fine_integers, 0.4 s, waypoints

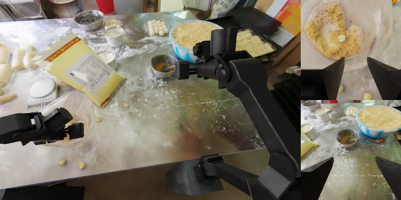R 354 -442 295, 77 2 -64, 1 -100 -2, 86. L 234 121 67, 29 -4 -96, 2 -100 5, 46. Camera -17 -216 664, 54 -8 -84, -14 -99 0
35395,-44180,29503,-28247,-36,-13283,8596,23421,12093,6736,30622,363,4462,4594

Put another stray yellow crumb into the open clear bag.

35393,-44194,29518,-28250,-43,-13288,8600,9558,7665,4785,29984,-7971,2094,4548
